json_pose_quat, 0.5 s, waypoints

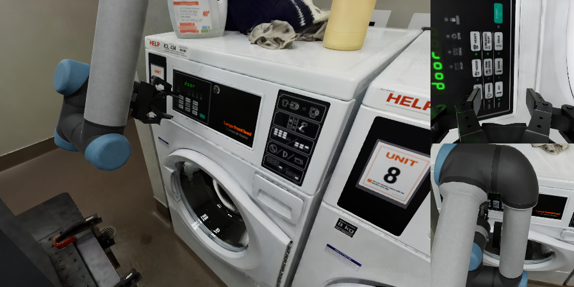R 511 128 -163, 84 -2 -54, -54 1 -84, 55. Camera 140 -415 140, 59 57 -57, 68 -73 -3
{"arm": {"position": [0.511, 0.128, -0.163], "rotation": [0.334, -0.613, 0.626, -0.347], "gripper": 0.055}}

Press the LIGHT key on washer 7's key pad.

{"arm": {"position": [0.513, 0.129, -0.166], "rotation": [0.334, -0.615, 0.626, -0.344]}}
